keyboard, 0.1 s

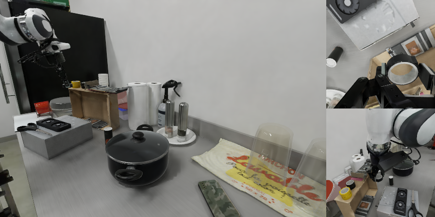R -499 155 848, 21 97 12, -52 1 85, 48. Camera 441, 1 30 95, 100 -3 0

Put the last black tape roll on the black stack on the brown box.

> d3 r7 w23 x40
